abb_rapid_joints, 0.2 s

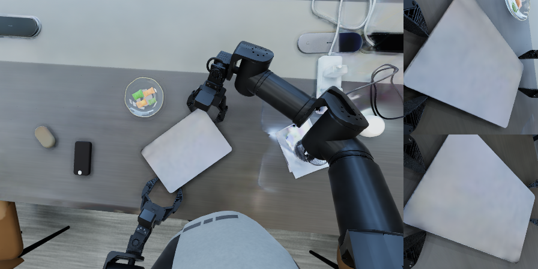R joints -42 -26 58 -62 7 -23 84, 347 -71 2, -44 45 -78, 72 69 -1, 92. L joints 62 31 -5 -132 -3 15 -15, 154 141 4, 52 -51 -69, -70 -71 0, 92. Camera 290 -98 787, 0 7 -100, -35 -94 -6
T_ROB_R: MoveAbsJ [-41.8,-26.4,58.4,-62.0,7.1,-23.0,84.4], vmax, fine, tool0;
T_ROB_R: g_MoveTo 92.4;
T_ROB_L: MoveAbsJ [61.5,31.3,-5.1,-131.6,-3.2,14.7,-15.2], vmax, fine, tool0;
T_ROB_L: g_MoveTo 92.4;

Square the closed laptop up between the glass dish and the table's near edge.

T_ROB_R: MoveAbsJ [-41.2,-26.0,57.7,-64.1,5.5,-22.7,84.7], vmax, fine, tool0;
T_ROB_L: MoveAbsJ [61.7,31.5,-5.1,-134.5,-2.6,14.4,-16.1], vmax, fine, tool0;
